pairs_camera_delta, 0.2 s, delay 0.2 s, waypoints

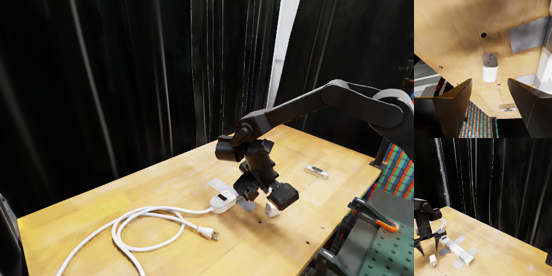R 184 164 658, 38 75 54, -39 -40 83, 53. Camera 513, 3 -89 -45

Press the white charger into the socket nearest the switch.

position x=+6 y=+23 z=+16 rotation rx=+0.2 ry=+0.1 rz=+0.3
